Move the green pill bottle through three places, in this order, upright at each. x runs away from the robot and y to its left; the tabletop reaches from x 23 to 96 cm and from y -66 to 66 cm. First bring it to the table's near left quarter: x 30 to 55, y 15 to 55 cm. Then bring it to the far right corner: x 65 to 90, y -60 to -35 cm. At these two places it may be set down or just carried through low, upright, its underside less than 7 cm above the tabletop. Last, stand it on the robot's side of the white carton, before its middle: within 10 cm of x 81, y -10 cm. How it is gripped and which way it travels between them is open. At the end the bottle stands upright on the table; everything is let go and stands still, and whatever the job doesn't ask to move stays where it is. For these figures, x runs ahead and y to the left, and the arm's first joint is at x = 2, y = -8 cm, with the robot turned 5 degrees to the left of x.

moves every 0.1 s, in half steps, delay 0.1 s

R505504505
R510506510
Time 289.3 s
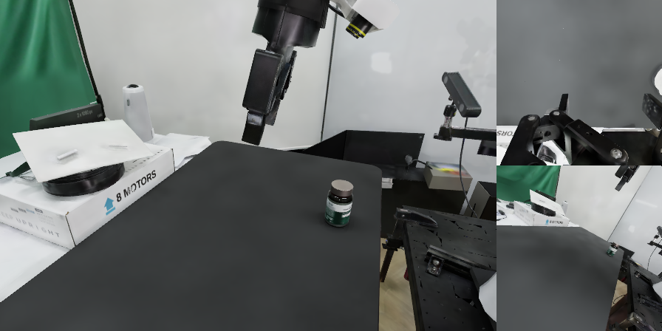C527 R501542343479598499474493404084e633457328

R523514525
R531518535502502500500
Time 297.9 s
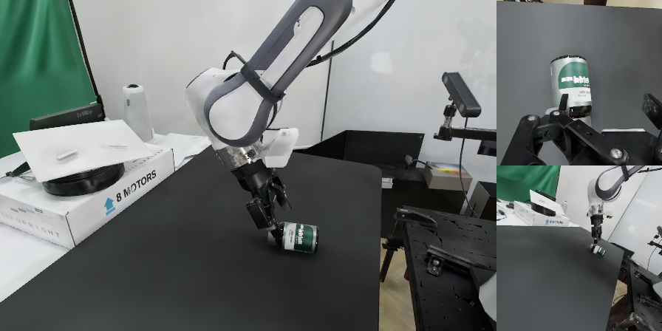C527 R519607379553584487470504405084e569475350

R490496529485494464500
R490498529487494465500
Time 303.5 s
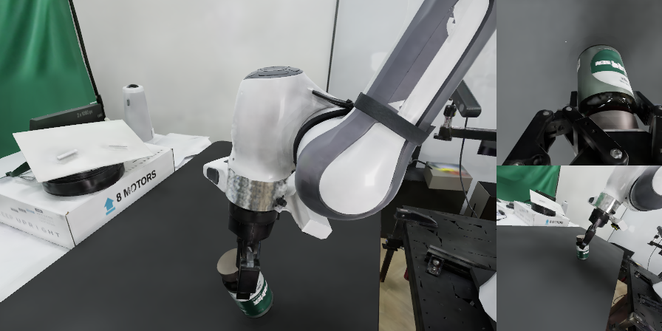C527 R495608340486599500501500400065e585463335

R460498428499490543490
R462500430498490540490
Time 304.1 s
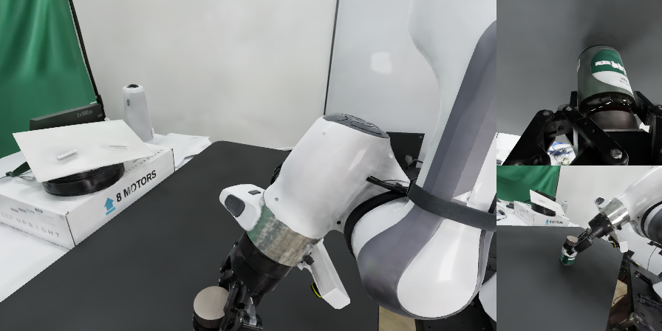C527 R484608320452588495510500401065e577468332

R488496479
R490494488
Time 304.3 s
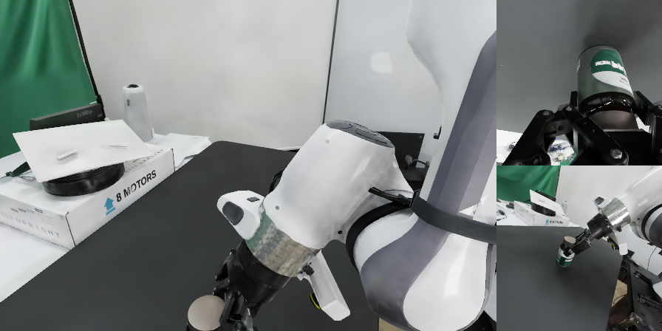C527 R482608317451587494511500401065e576469331

R497498495
R499498496
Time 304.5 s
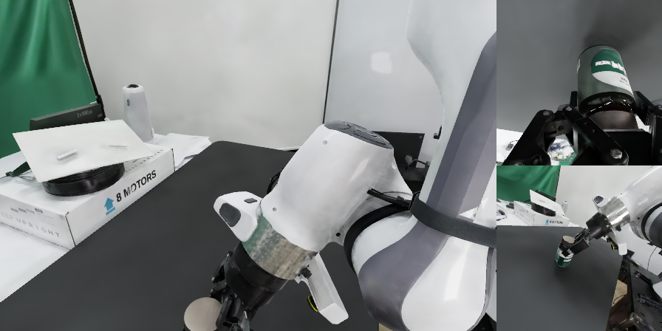C527 R482608316451587494511500401065e575469330

R498498498
R498496498
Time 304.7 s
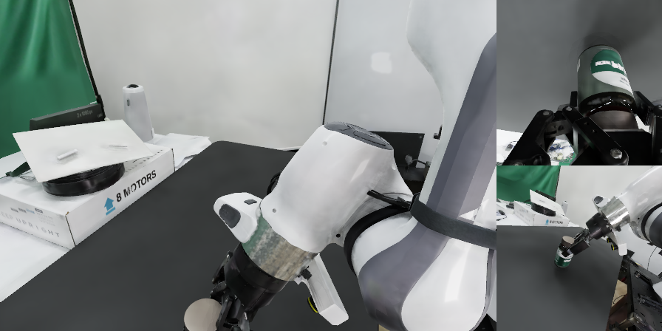C527 R482608316451587494511500401065e575469330

R498496498
R498496498
R498496500
hold
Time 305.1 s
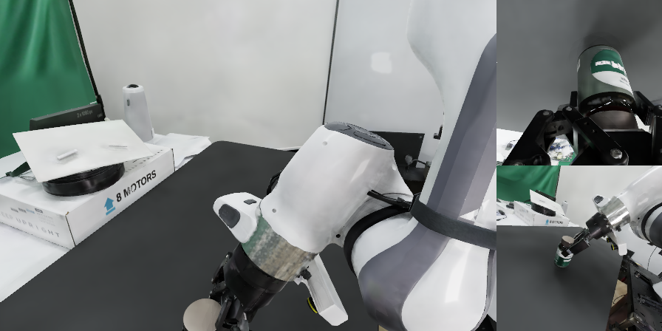C527 R482608316450587494511500401065e575469330

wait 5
R501500513
R503500523500504500490
R506500557500510500490
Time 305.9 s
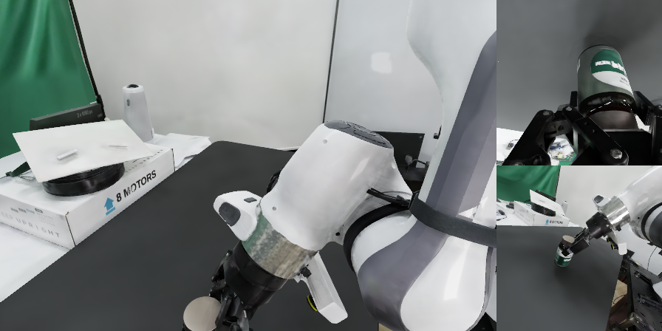C527 R482608318450587495511500401065e576469331

R509500573500516500490
R511500601500520500490
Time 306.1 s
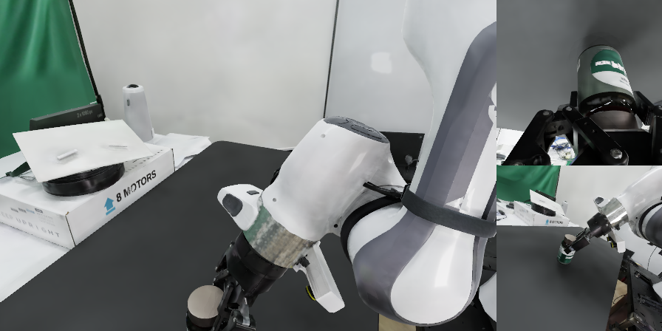C527 R482608324450587497506500400065e576469333

R514500609500522500490
R513500613500524500490
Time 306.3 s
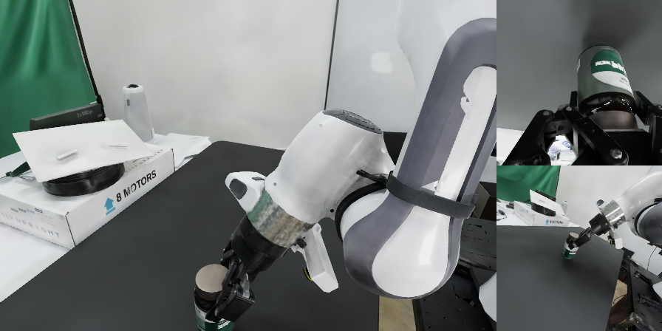C527 R484608335450587501498500400065e577468336

R513500611500524500490
R510498608500522500490
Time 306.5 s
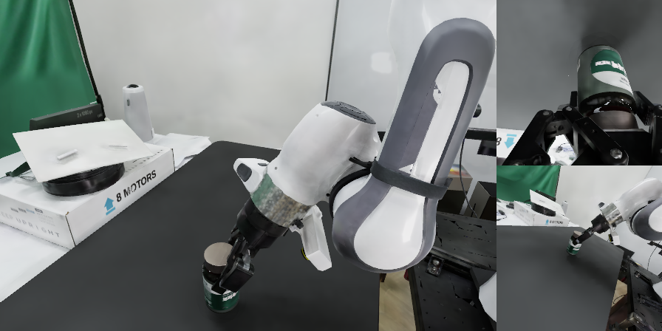C527 R485608348451587506489500401065e577468340

R511500611500522500490
R511500613500524500490
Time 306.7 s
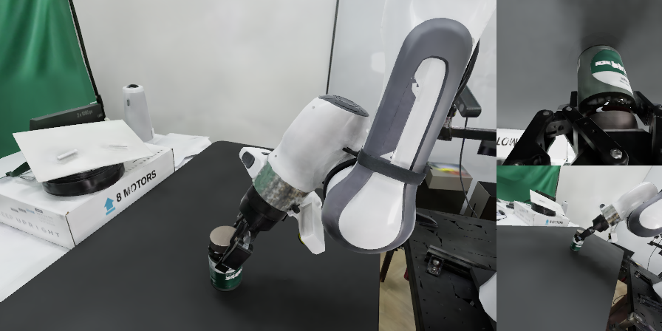C527 R487607360451587510480500402065e578468343

R509502610498522500490
R509504610498522500490
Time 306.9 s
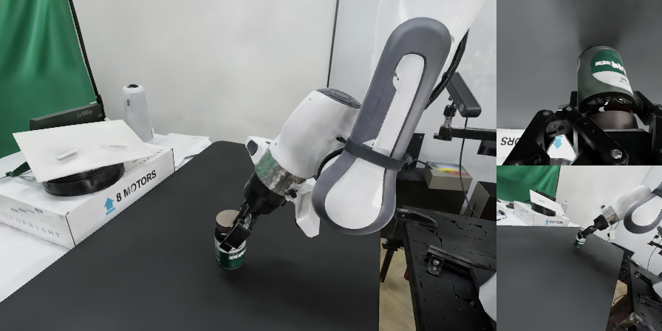C527 R488607372452587515471500404065e579468347

R510504615500522500490
R509502610500522500490
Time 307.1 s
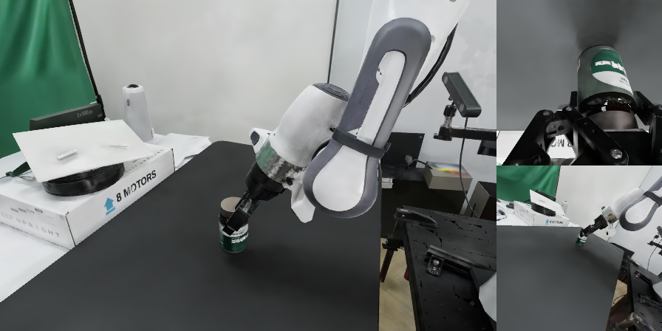C527 R490607384454587518463500407065e579469351

R506502608500520500490
R508504614500520500490
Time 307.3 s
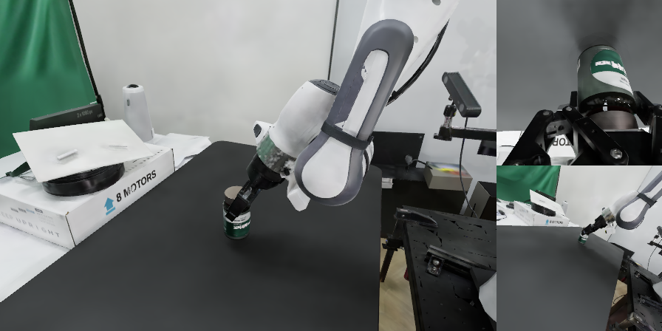C527 R491607396455587522456500410065e579470354

R510504617500520500490
R509506610498518500490
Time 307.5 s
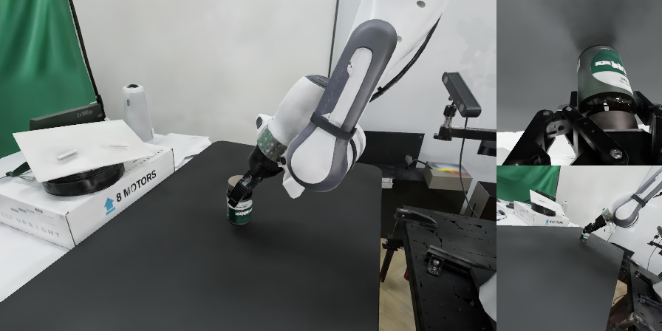C527 R493607408457586526449500414065e579471358

R507502612498518500490
R508502614500518500490
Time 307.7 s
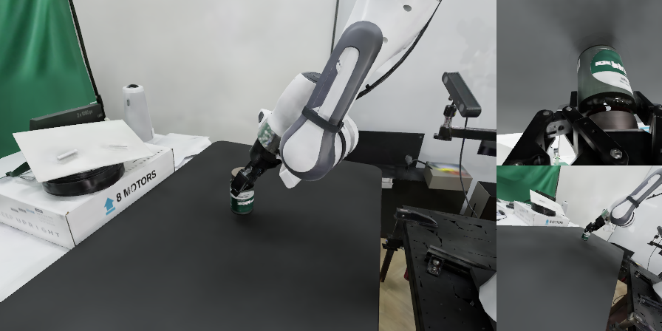C527 R494607420459587528443500418065e579473362

R507504612500518500490
R507506612500516498490
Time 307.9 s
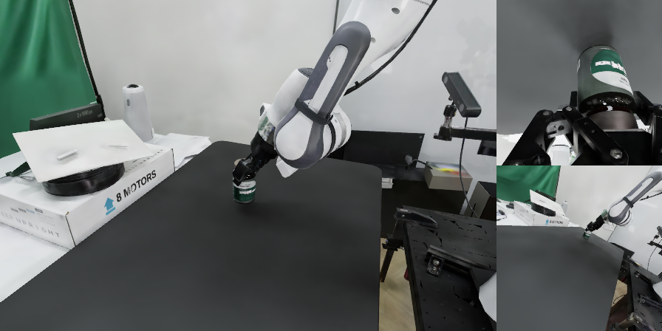C527 R495607432461586531437500422065e579474366

R506504614500516498490
R508502616500516500490
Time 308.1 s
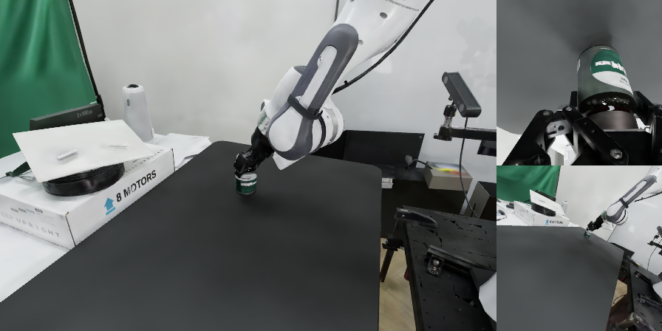C527 R497607444463587534433500426065e578477370

R508504614498514500490e502534549
R510506617498512500490
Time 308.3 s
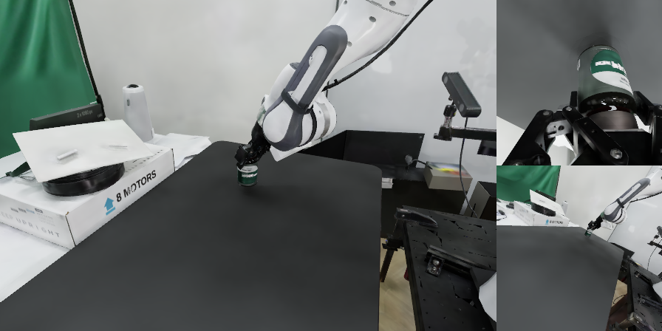C527 R498607456465586536428500430064e578480374

R510504619500514500490
R503504611500512500490
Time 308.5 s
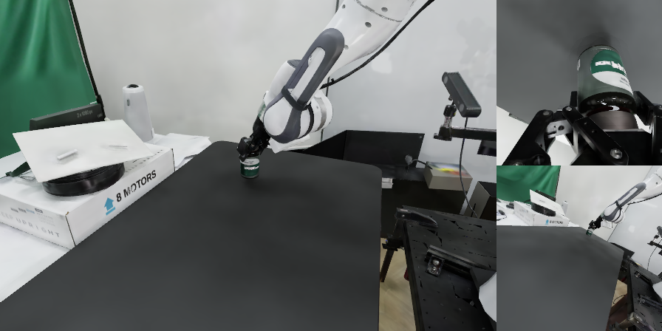C527 R500607468467587538425500434064e578484379

R498506606500512500490
R487504598498508500490
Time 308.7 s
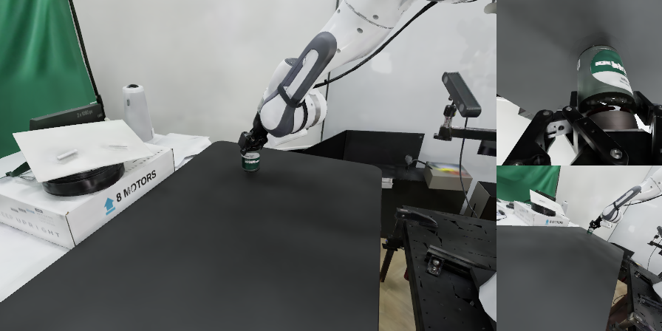C527 R500607479469586539422500437064e578488384

R477504587
R448504550
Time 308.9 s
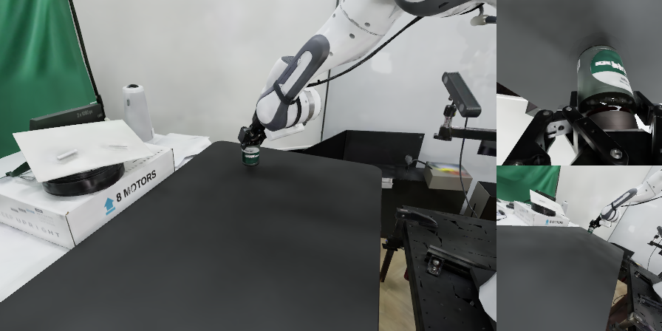C527 R500607490470587540420500439064e577493387

R437504527500496500490
R432506485500492500490
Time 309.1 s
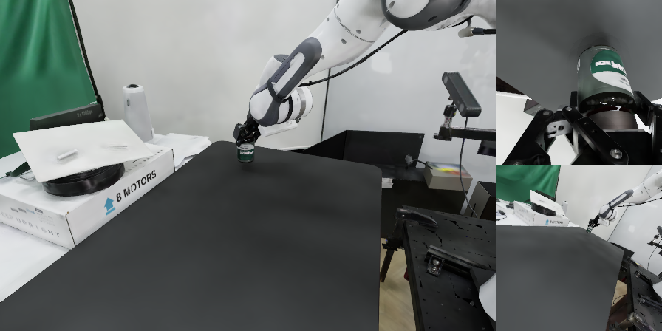C527 R494607494469587539421500439064e575498390

R435504462500490500490
R440502428500488500490
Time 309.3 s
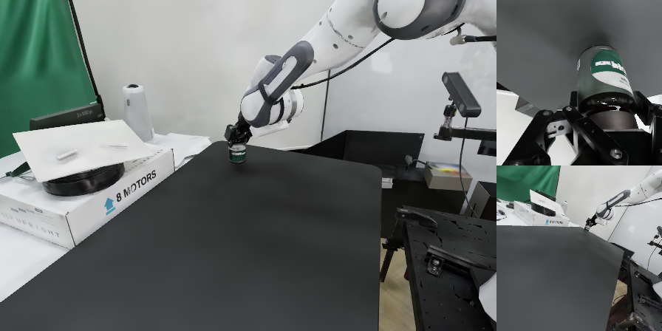C527 R487608492468587538423500436064e572500389

R441500410500486498490
R444500398500486498490
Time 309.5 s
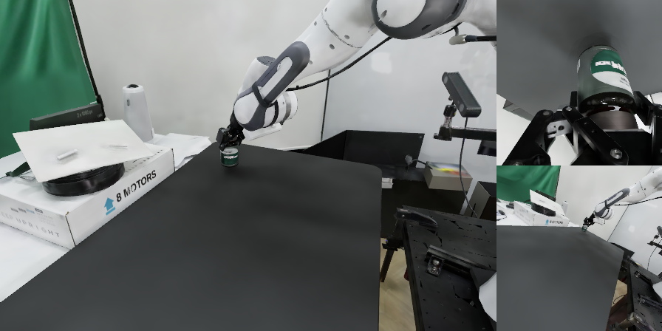C527 R480608484466587536427500432064e570499387

R446500400500486500490
R447502405500486500490
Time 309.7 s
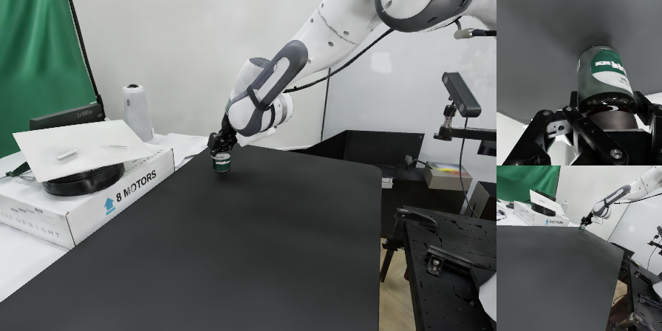C527 R474608473464587534431500428064e568497383

R447504403500486500490
R443502402500484500490
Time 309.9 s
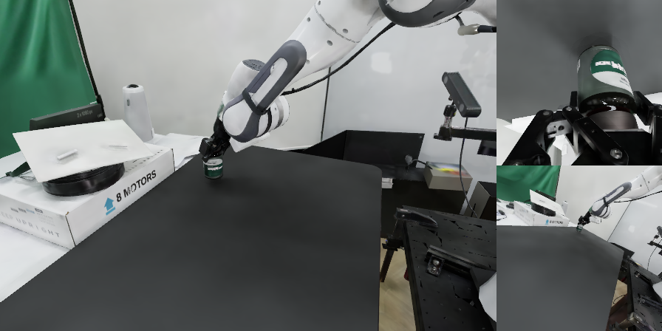C527 R468608463462587532435500424064e566495379

R442500400500484500490
R445500404500484500490
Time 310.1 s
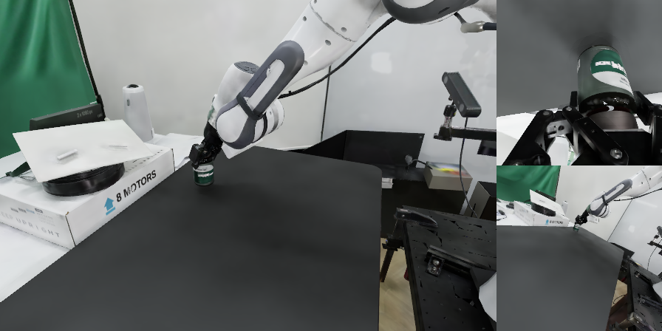C527 R461608452460587530440500420064e564494375

R445500404500486500490
R446504407500486500490
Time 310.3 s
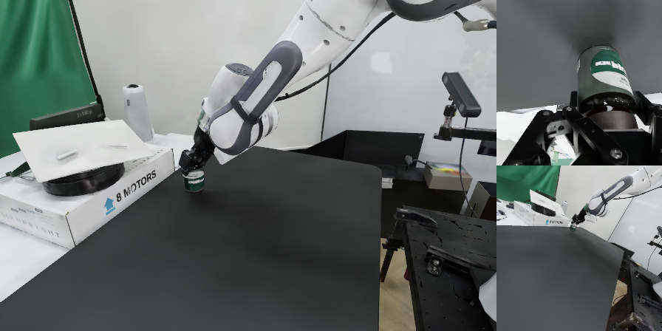C527 R455608442459587527445500417064e563493372

R449508412500486500490
R464516437502490500490
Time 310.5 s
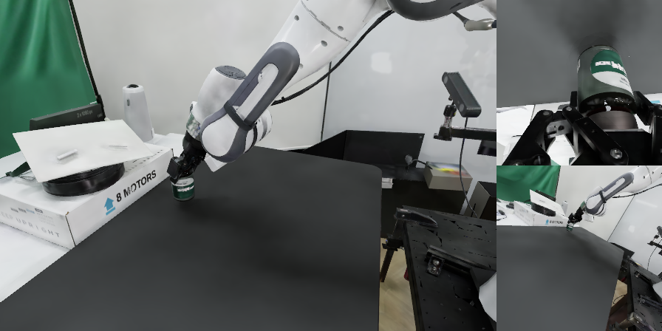C527 R450608431457587525450500414064e561493369

R472526457502492500490
R487534483
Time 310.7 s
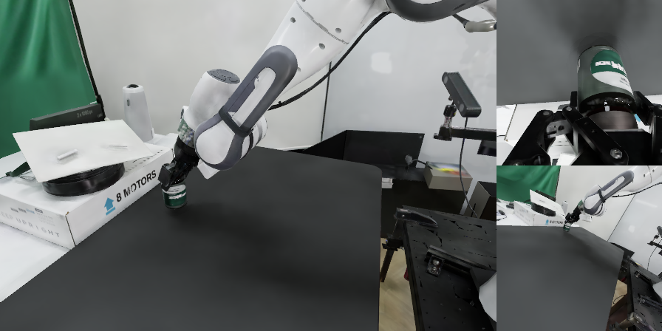C527 R446609425456587523453500412064e559494367

R493534496
R497524503
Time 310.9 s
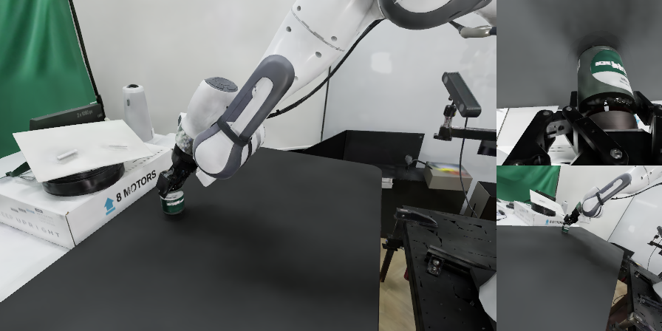C527 R445613423456587523454500411064e557496366

R498518502
R498510502
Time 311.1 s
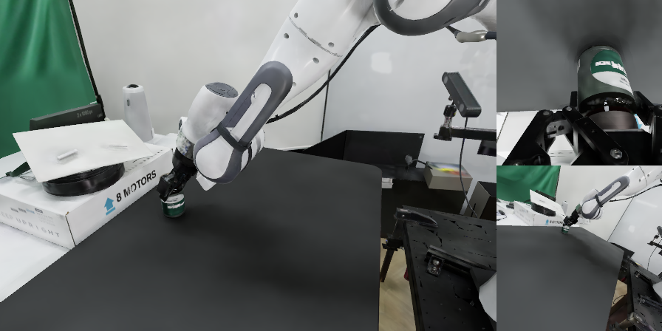C527 R445615423456587523454500411064e557497367

R498508502
R500506500
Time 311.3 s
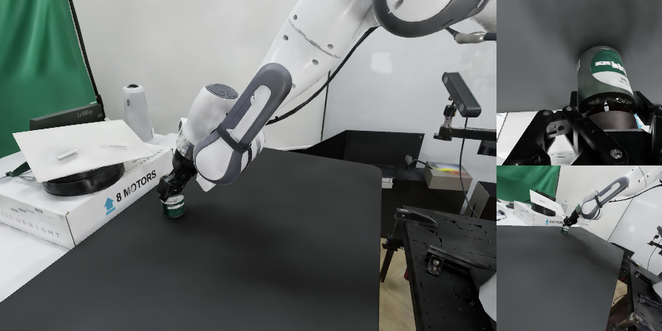C527 R445615423456587523454500411064e556498367

R500506500
R500506500
R500506500
R500506500
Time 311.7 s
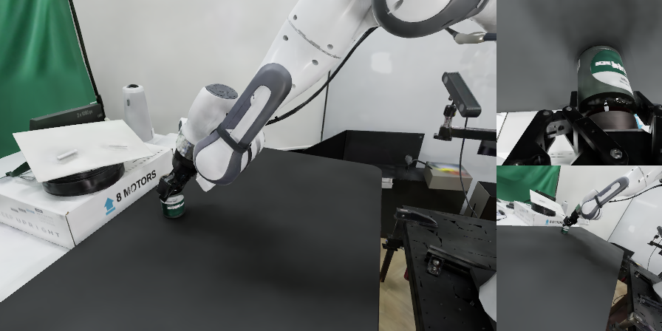C527 R445615423456587523454500411064e556498367

R500506500
R500506500
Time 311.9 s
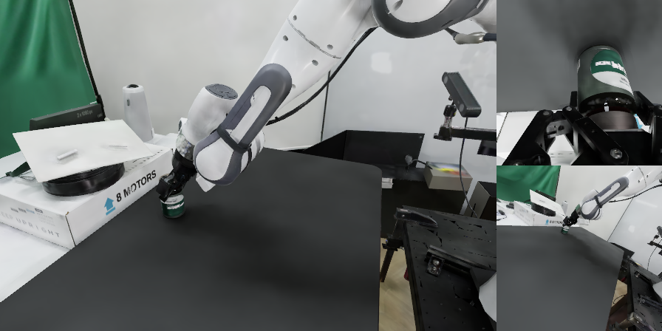C527 R445615424456586523454500411064e556498367

R502506500
R502506498
R502506498
R502506498
R502506498
R502506498
R502504498498500500520
R502502498498500500520
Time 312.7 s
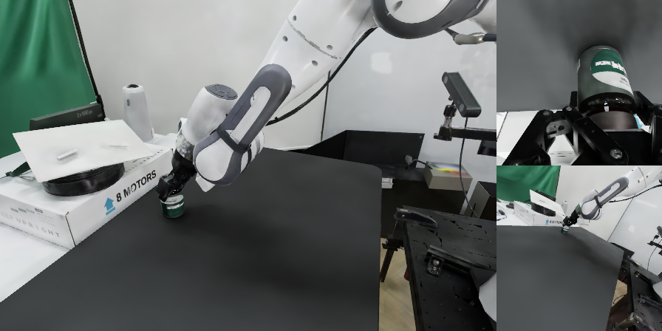C527 R444615424455586523454500411064e556498367

R502502498498500500520
R498496500500500500514
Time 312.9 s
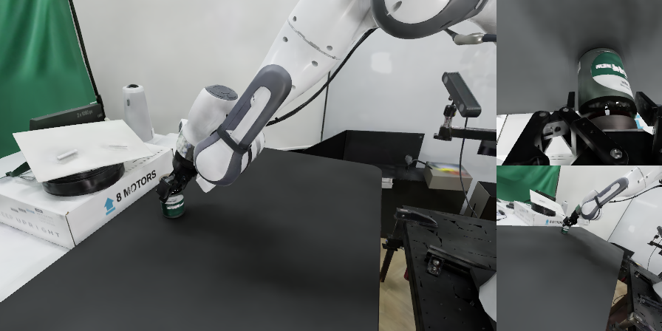C527 R445617423456587523454500411074e556498367

R500484500502500500505
R505480497
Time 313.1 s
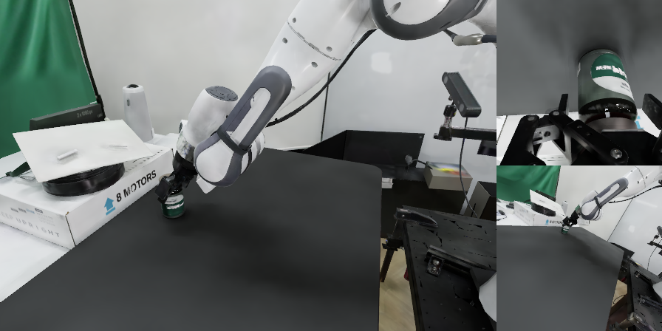C527 R445616423456587523454500411084e556498367

R514470493
R519462490
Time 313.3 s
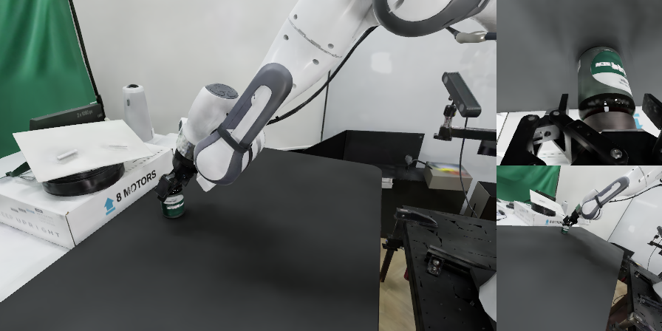C527 R445615423456587523454500411084e557497366

R527444487
R534436483
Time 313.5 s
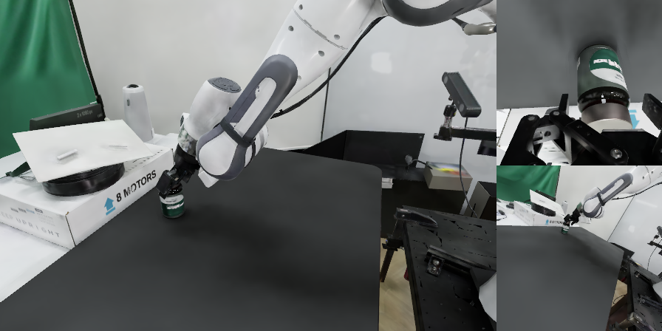C527 R447610422456587524454500411084e559493365

R539430480
R537432481
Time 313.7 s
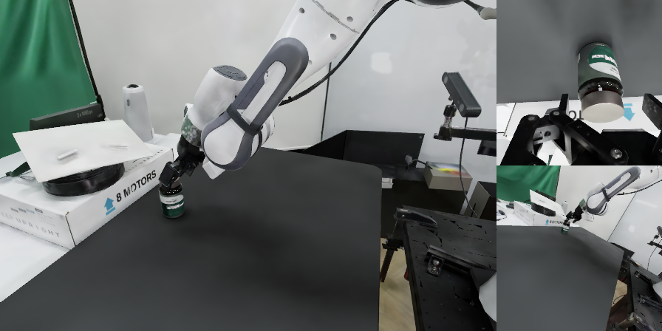C527 R450604421456587524454500411084e563487363

R530446484
R525456487
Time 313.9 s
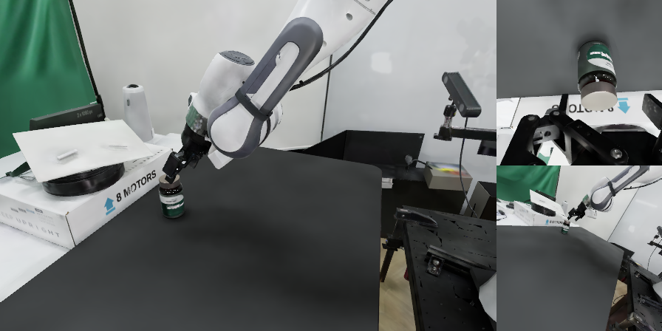C527 R454597419456587524454500411084e567482361

R516472491
R511480494
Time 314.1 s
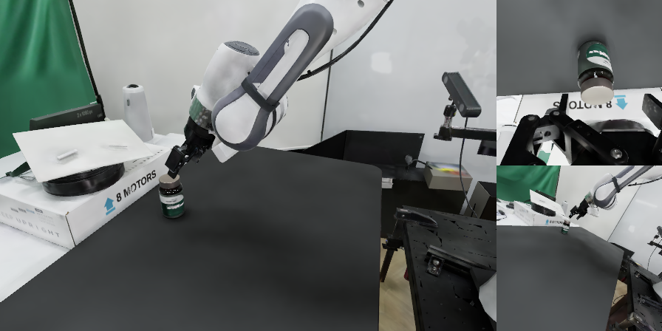C527 R456594418456587524454500411084e569479360

R505490497
R502496498
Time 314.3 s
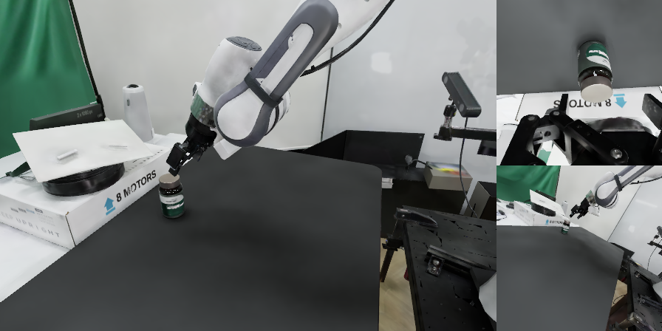C527 R457592417456587524454500411084e570477359

hold
hold
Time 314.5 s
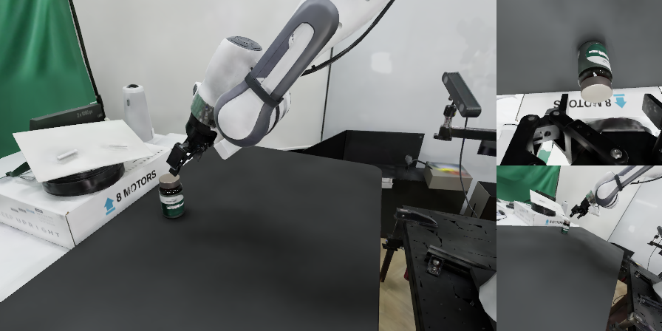C527 R457592417456587523454500411084e570477359

hold
hold
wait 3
